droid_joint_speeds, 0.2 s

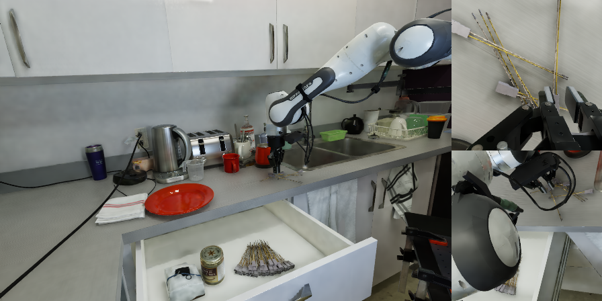R joints -17 35 0 -91 0 126 -10, 664 -200 39, -1 1 -100, 12 99 0, 21. Camera 368 707 383, 51 -83 -24, -86 -51 -7

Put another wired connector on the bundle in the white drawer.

[0.00, 0.00, 0.01, 0.00, 0.00, 0.00, 0.00, 0.75]
